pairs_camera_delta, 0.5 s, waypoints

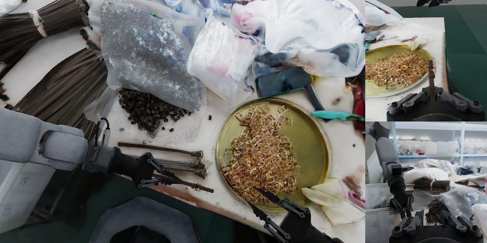R 153 162 626, -77 -55 32, 62 -76 19, 32. L -10 158 753, 86 35 37, -28 93 -23, 8. Camera 876, 0 -25 -97

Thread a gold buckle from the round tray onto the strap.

R: position x=+0 y=+0 z=-2 rotation rx=+0.4 ry=-0.3 rz=-0.5 grip=+1 | L: position x=+30 y=+23 z=+51 rotation rx=-0.4 ry=-1.2 rz=-0.7 grip=-8
